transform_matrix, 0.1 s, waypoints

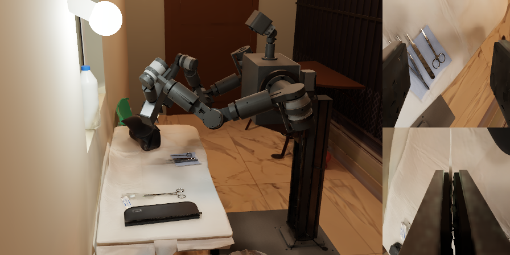R 516 -155 202, 50 38 -78, -64 -44 -63, 1. L 488 79 268, -13 -73 -67, -40 -58 71, 40. Camera 526 1775 833, -10 -93 -34, -99 10 0
right matrix: 0.585 -0.641 0.497 0.516 -0.811 -0.443 0.383 -0.155 -0.025 -0.627 -0.779 0.202; gripper: 0.001
left matrix: 0.905 -0.403 -0.135 0.488 -0.367 -0.582 -0.726 0.079 0.214 0.706 -0.675 0.268; gripper: 0.040

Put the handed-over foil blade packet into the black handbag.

right matrix: 0.368 -0.801 0.473 0.485 -0.930 -0.315 0.190 -0.317 -0.004 -0.510 -0.860 0.179; gripper: 0.000
left matrix: 0.904 -0.407 -0.130 0.487 -0.368 -0.585 -0.723 0.078 0.219 0.701 -0.678 0.265
